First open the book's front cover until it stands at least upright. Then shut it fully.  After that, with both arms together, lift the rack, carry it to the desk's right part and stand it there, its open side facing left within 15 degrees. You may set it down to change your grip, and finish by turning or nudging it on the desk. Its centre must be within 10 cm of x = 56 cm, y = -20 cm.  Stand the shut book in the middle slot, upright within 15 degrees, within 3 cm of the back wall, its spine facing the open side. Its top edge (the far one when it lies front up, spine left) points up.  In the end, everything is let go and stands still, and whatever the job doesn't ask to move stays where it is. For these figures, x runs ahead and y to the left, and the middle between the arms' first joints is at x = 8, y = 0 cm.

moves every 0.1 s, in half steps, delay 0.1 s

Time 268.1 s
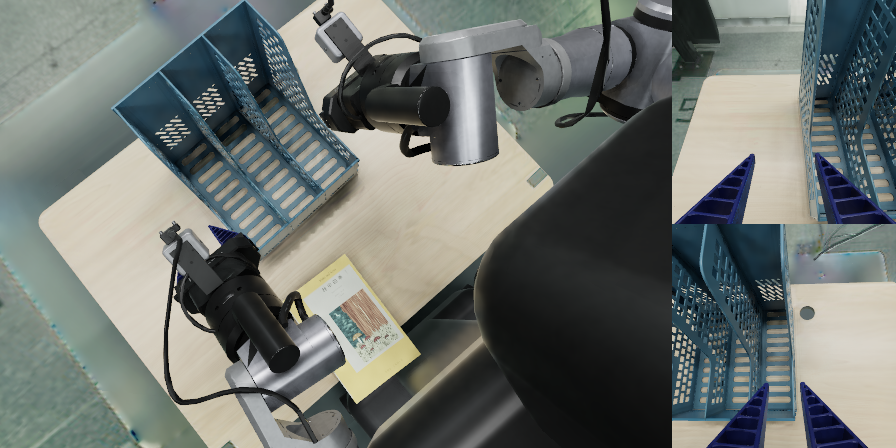C581 R493677332454578543572504569029e583635321 L447693282445558560574500568053e512659182

R450476567511502496500 L504518565e445514544
R452488554 L484526548
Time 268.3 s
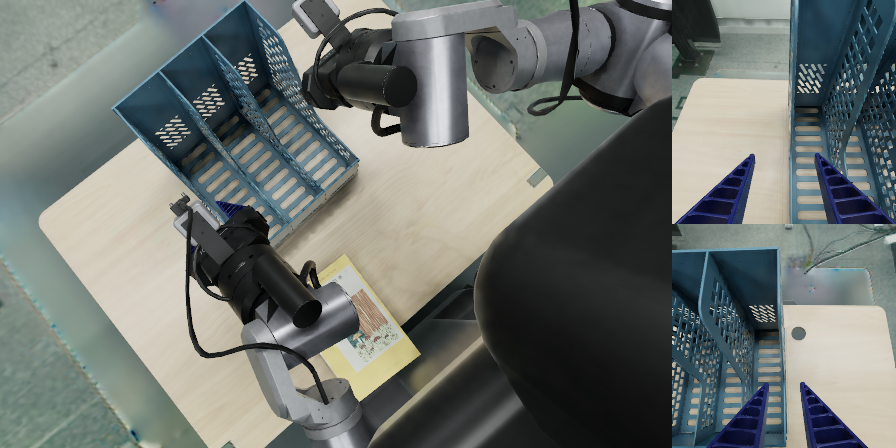C581 R487674339456576547572500569029e577632322 L448694290444557560573499569053e508661187

R465496536 L478524526
R478496526 L484516515e454502508
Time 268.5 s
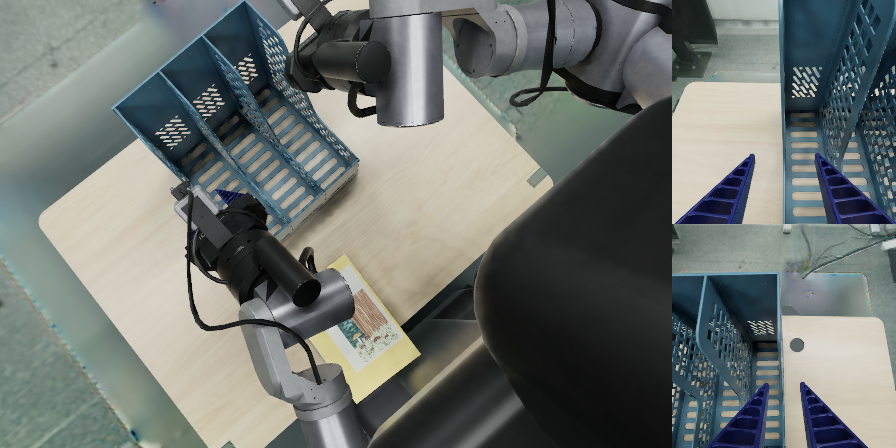C581 R484674343456576547573499569029e574631323 L446697293444557560573500568053e504661189

R489498512 L491508508e460500500
R496498505 L498502503
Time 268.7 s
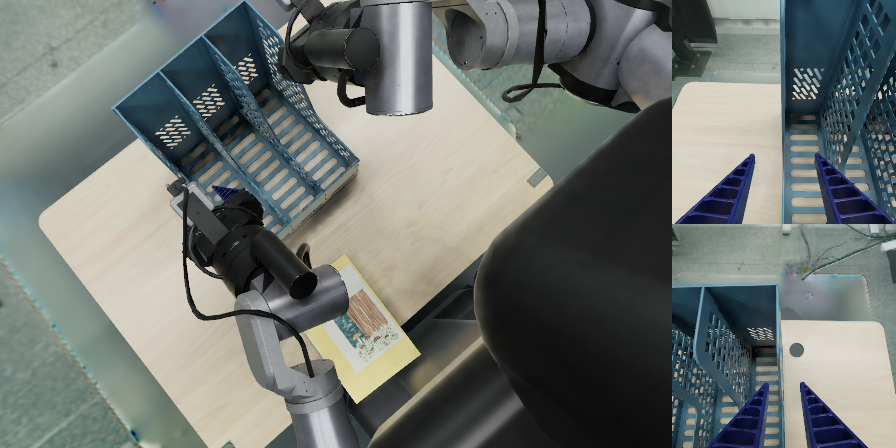C581 R482673345456576547573499569029e573630323 L444698293444557560573500569053e501661190

hold
hold
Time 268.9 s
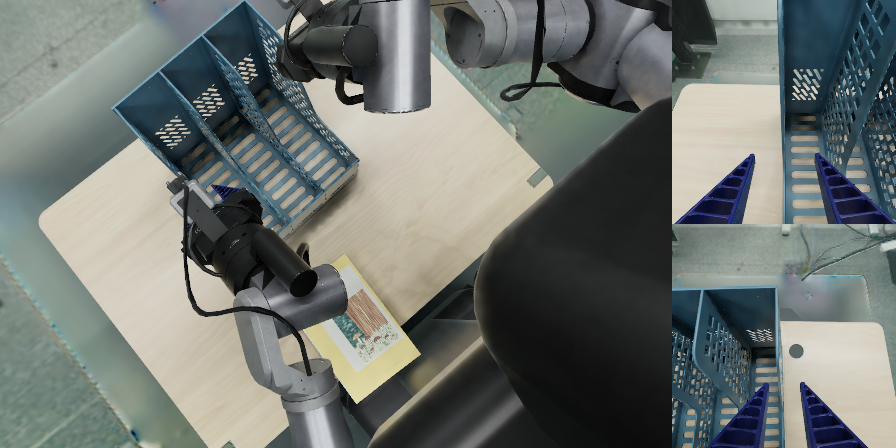C581 R482673345456576547573499569029e573630323 L445698294444557560573500568053e500661190

hold
R486516509499498502517 L484514511
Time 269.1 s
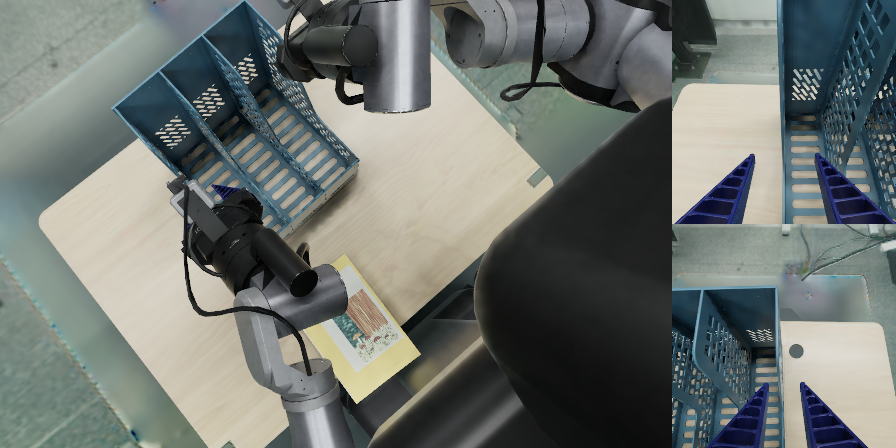C581 R482673345456576547573499569029e573630323 L445698294444557560573500568053e500661190

R473534520499498502517 L470526523
R472548527500500497510 L460532530500498500500
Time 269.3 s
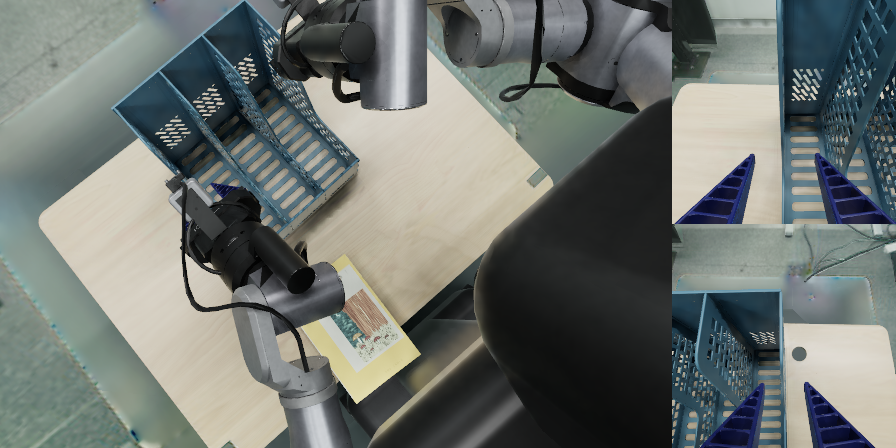C581 R479676347455576547572501569044e572631323 L442701296444557560573500569053e498661192

R471552528 L459536532e436494529
R474546528 L465534534e430492527
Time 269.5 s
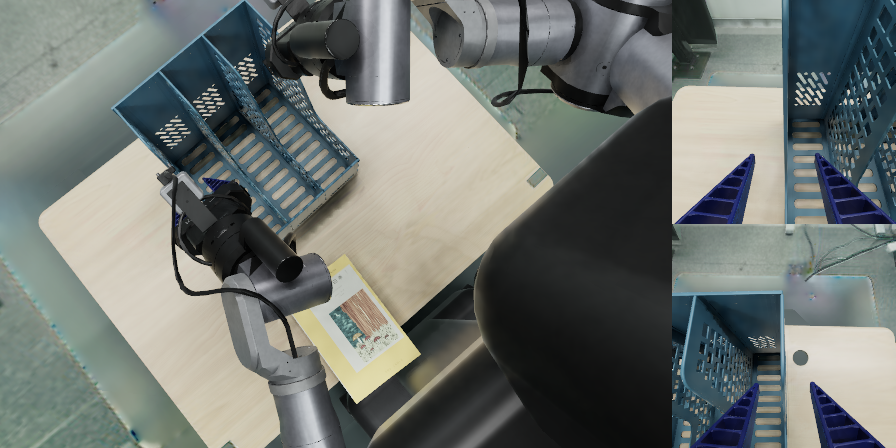C581 R476681349455576546572500570045e569631322 L438704299444557559572498570053e493661195

R478542526 L467530530
R484530518 L481522526
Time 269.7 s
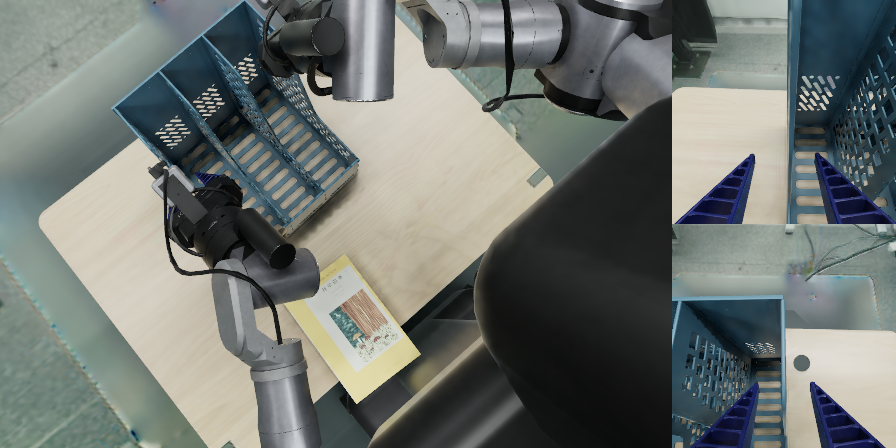C581 R473686352455577546572500570045e567632321 L435707303444557560572499569053e488660198

R490522513 L484516515e464490515
R495510506 L491506508e467492508
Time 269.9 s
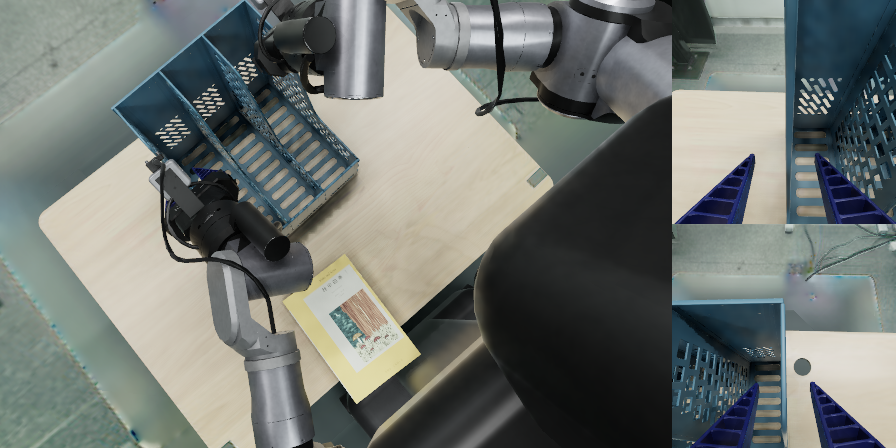C581 R472688353456577546572500569045e566632320 L434709304444557559572498570053e485660199

R500504503 L496502502
hold
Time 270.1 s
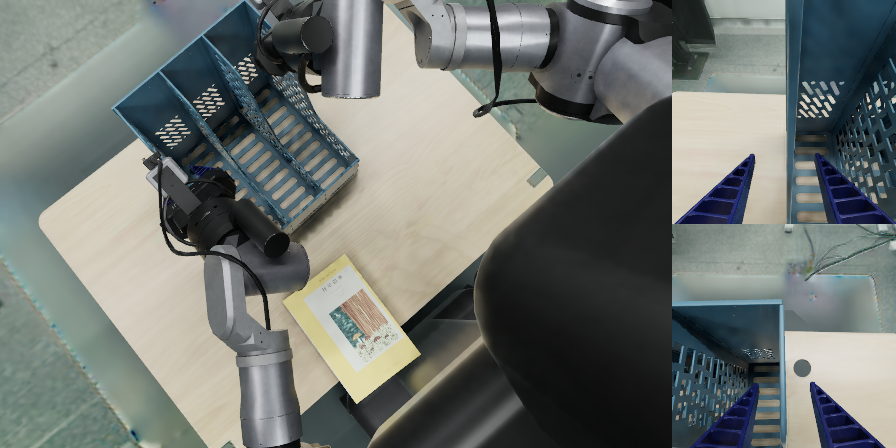C581 R472688354456577546572500569045e566632320 L433709305444557559572499569053e483659200

hold
R500500500500500500460 L500500500500500500460
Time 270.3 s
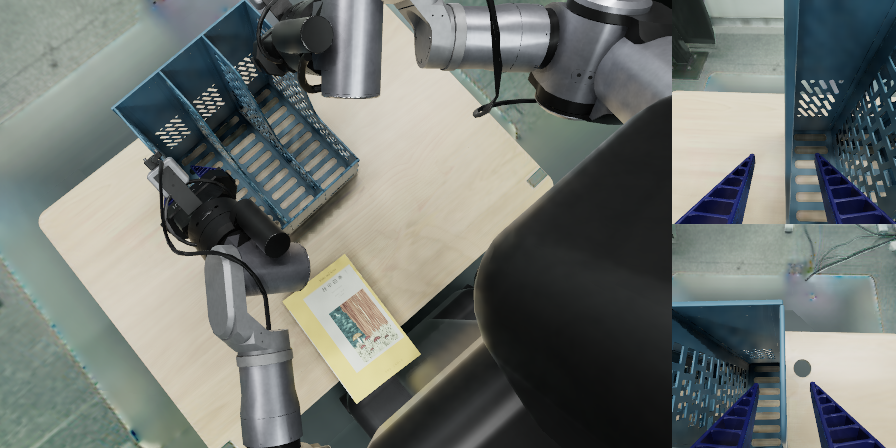C581 R472688354456577546572500569045e566632320 L433709305444557559572499569053e483659200

R500500500500500500460 L500500500500500500460
R500500500500500500468 L500500500500500500461
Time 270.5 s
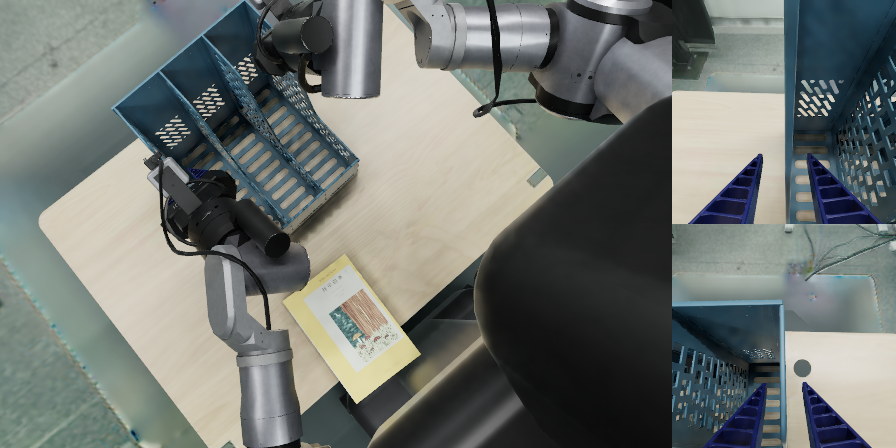C581 R472688354456577546572500569013e566632320 L433709305444557559572499569021e483659200

R499500502500500500487 L500500500500500500480
hold
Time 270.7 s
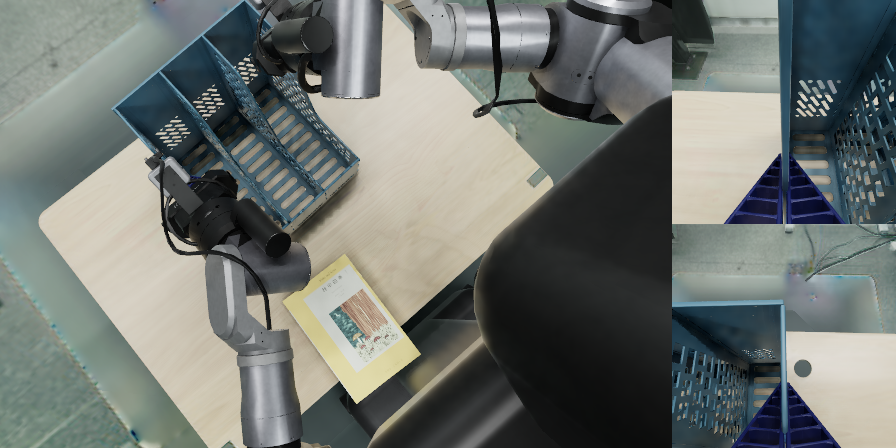C581 R472688353456577546572500569003e566632320 L434709305444557560573499569003e483659200

L497498498
L497500498
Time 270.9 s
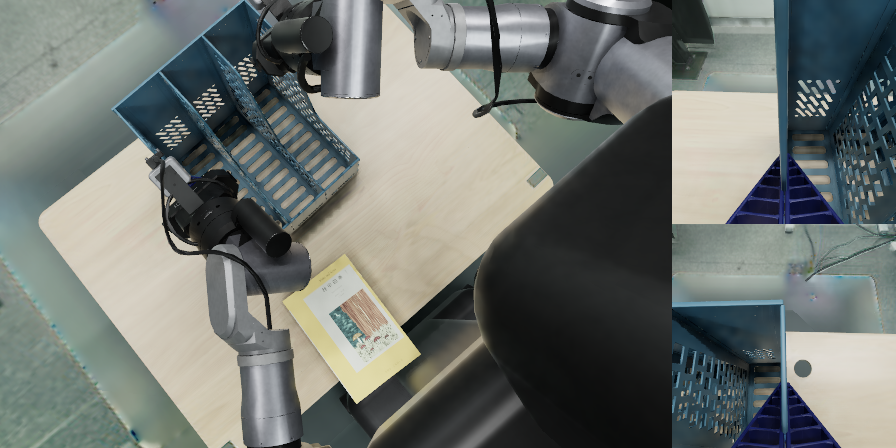C581 R472688354456577546572500569003e566632320 L434709305444557560573499569003e483659200

L497500498
R503480502 L497478500
R506458502 L499456502
R528444509502510501497 L506442522502510501498
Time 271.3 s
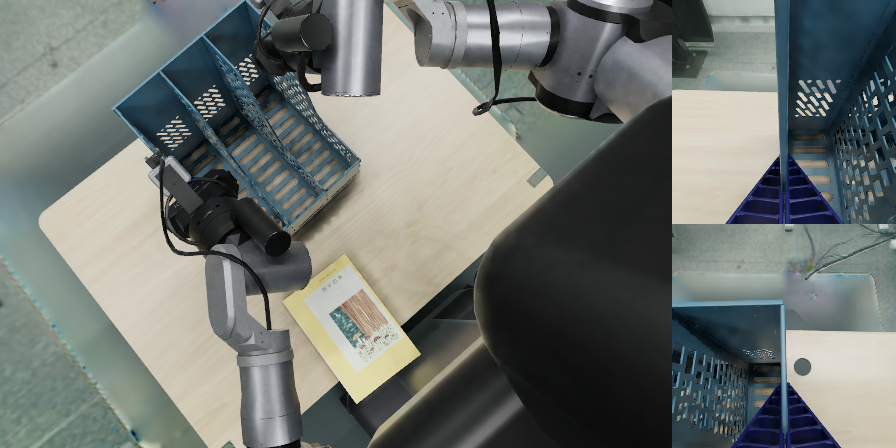C581 R473685353456577546572500569003e566631321 L434706305444558559573499569004e482659200

R553444512502520501497 L517444538502518501498e447482508
R579460514502528501497 L531460556500528503498e441478519
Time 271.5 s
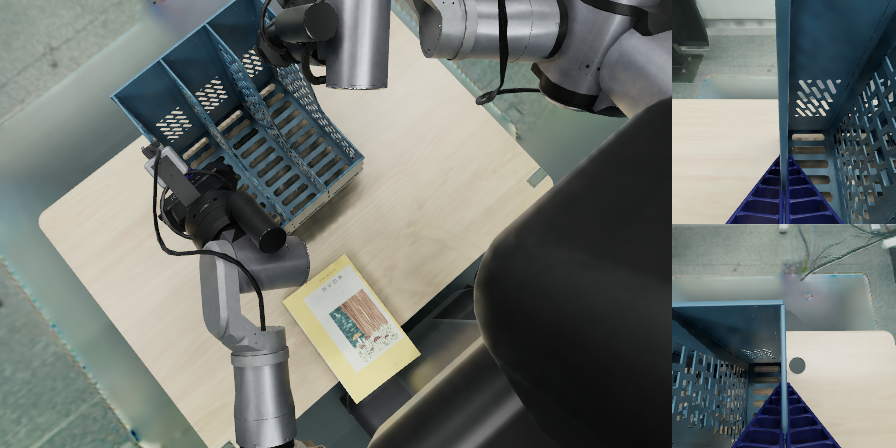C581 R478680354459577549577500564003e569630322 L436701309449558563577499564004e478657201

R598474516502534501497 L542472571500534503498
R605488513502536501497 L548486576500536500498
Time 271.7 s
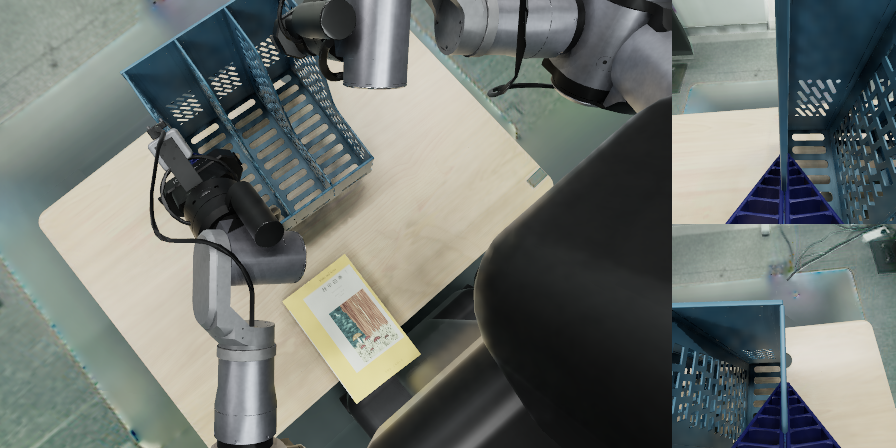C581 R488677356466577554584500554003e574631323 L441698316457558569584499554004e473655203

R602494511502536501497 L550492577502536501498
R600496510500536500497 L554496578502536501498
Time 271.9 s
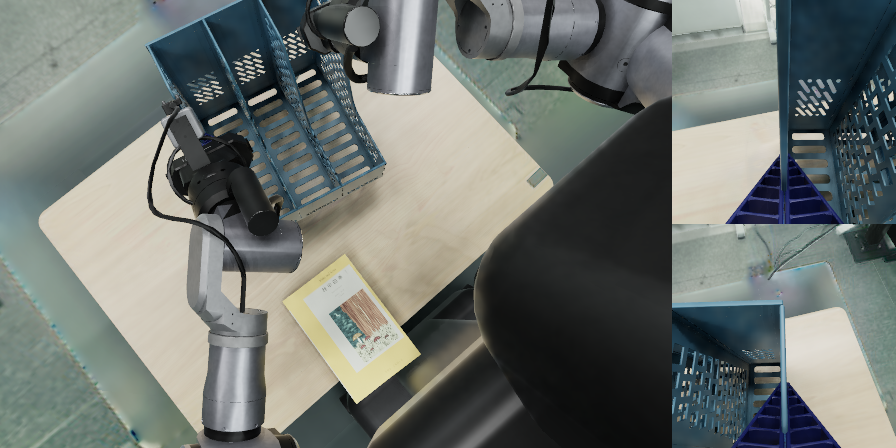C581 R499677357473577558591500542003e579632323 L447698323466558574591499542004e470653207

R600498507500536500497 L557496577500536503498
R596496505502536501497 L559494579500536503498
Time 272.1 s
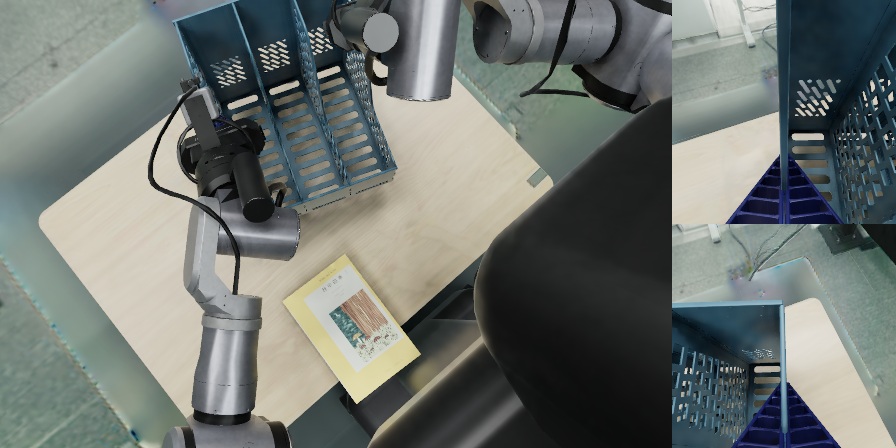C581 R509677358481577561596500529003e583633322 L453698331476558578596499529004e467650212

R594498501502536501497 L563496577502536501498
R583508499500532500497 L557506570502532501498
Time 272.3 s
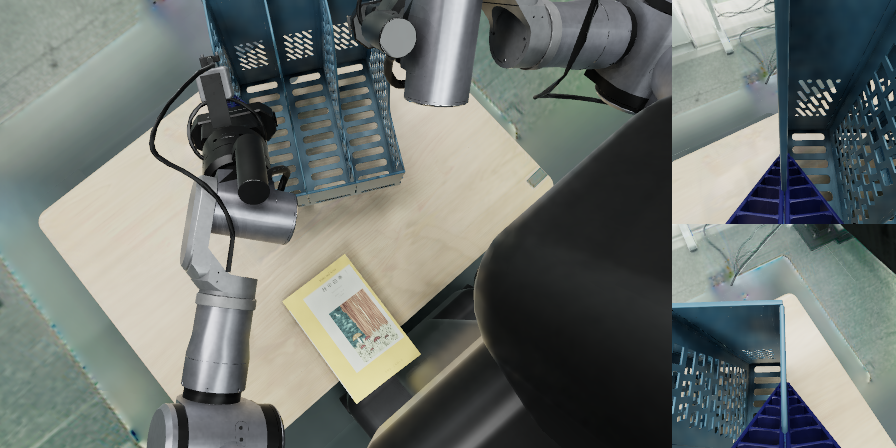C581 R519677358489577563599500516003e587634321 L460698339487558580599499516004e466647219

R573518499500528500497e533496500 L553516562502528501498
R557532497500522500497e530496500 L541530548502522501498
